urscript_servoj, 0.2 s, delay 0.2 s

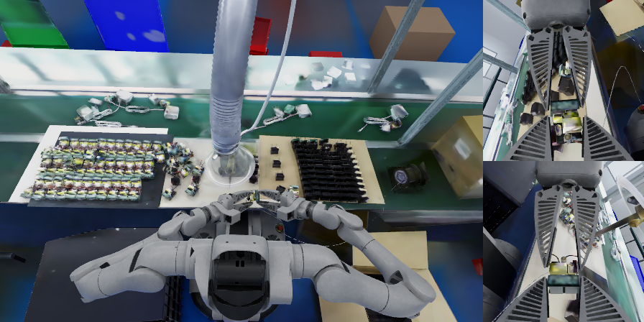R joints -134 -68 17 -128 -11 19 22, 367 -88 94, 45 76 -47, 64 9 76, 42. L joints 108 60 26 -149 28 19 -22, 362 -43 94, 54 -71 -45, -64 1 -77, 42. Camera -191 9 1245, 54 -1 -84, 1 -100 2
servoj([-2.3350, -1.1902, 0.2918, -2.2382, -0.1915, 0.3369, 0.3854]) # right
rq_move(165) # right
servoj([1.8764, 1.0556, 0.4458, -2.5946, 0.4954, 0.3370, -0.3824]) # left
rq_move(165) # left

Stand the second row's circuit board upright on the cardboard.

rq_move(178) # right
servoj([1.8758, 1.0555, 0.4460, -2.5947, 0.4960, 0.3371, -0.3816]) # left
rq_move(124) # left
